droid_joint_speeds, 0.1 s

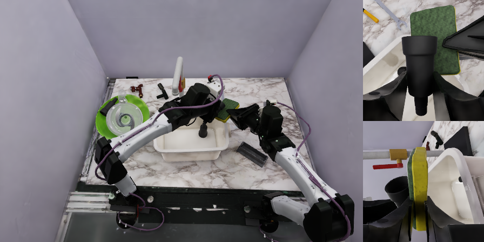R joints 18 65 47 1 -13 75, 336 -112 269, 81 52 -29, -14 -30 -94, 13. L joints -47 92 90 -28 -2 -9, 325 -34 287, 63 -59 -51, -64 -76 10, 37. Camera -162 30 974, 53 8 -85, 10 -99 -3

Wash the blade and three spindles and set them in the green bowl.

[0.00, -0.01, -0.02, 0.03, 0.01, -0.01, 1.00, 0.00, 0.00, 0.00, 0.01, 0.00, 0.00, 1.00]
